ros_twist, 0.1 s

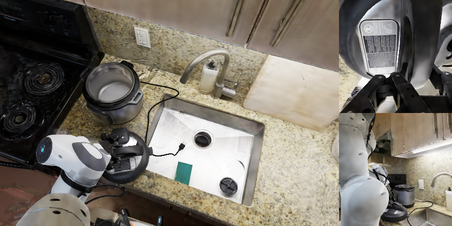R 346 249 257, 35 -29 -89, 87 46 19, 28. Camera 142 -7 1114, 44 11 -89, 26 -97 0

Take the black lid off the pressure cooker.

twist: {linear: {x: -0.001, y: 0.003, z: -0.010}, angular: {x: 0.00, y: 0.00, z: 0.00}}
gripper: {position: 0.000}
